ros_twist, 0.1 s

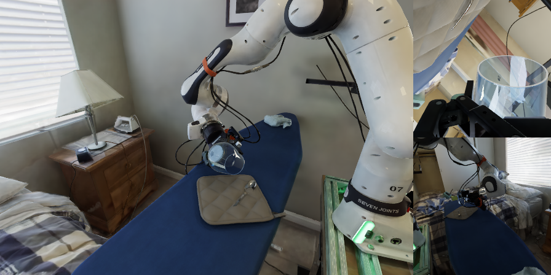R 381 100 105, -69 69 -22, -61 -39 69, 81. Camera 206 586 435, 42 -80 -43, -89 -45 -2

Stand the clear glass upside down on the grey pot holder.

twist: {linear: {x: 0.020, y: 0.039, z: -0.049}, angular: {x: 0.22, y: -0.63, z: 0.22}}
gripper: {position: 0.042}
